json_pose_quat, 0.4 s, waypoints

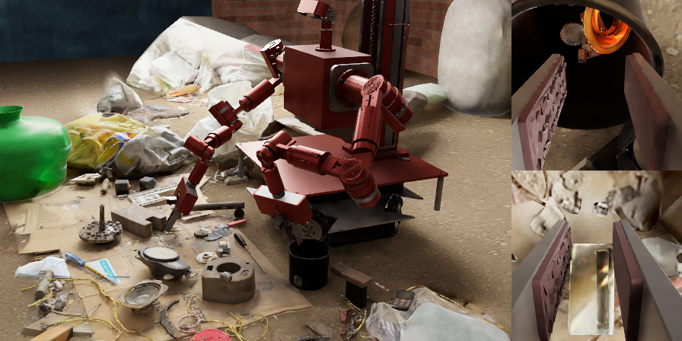R 540 -96 41, 50 -7 -86, -15 -99 -1, 20. L 249 339 151, -36 -12 -92, 46 -88 -7, 28. Camera 866 1674 898, -33 -88 -34, -94 35 0
{"right": {"position": [0.540, -0.096, 0.041], "rotation": [0.016, 0.963, -0.073, 0.261], "gripper": 0.020}, "left": {"position": [0.249, 0.339, 0.151], "rotation": [0.015, 0.951, 0.240, -0.195], "gripper": 0.028}}

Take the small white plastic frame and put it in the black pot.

{"right": {"position": [0.515, -0.069, 0.068], "rotation": [-0.067, 0.940, -0.266, 0.202], "gripper": 0.000}, "left": {"position": [0.251, 0.338, 0.152], "rotation": [0.017, 0.951, 0.240, -0.195], "gripper": 0.027}}
